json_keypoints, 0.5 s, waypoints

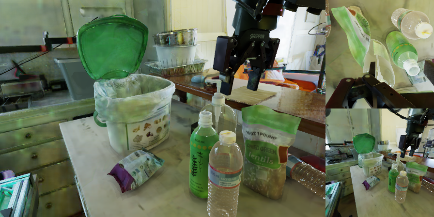R 582 -208 261, -7 11 -99, -99 -10 6, 74. Camera 286 -507 368, 37 87 -34, 91 -41 -4
{"arm": {"points": [589.7, -220.8, 380.5, 628.4, -203.2, 258.8, 535.2, -212.8, 264.0]}}

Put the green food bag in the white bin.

{"arm": {"points": [645.3, -249.7, 394.4, 675.2, -209.9, 275.4, 596.0, -261.7, 275.8]}}
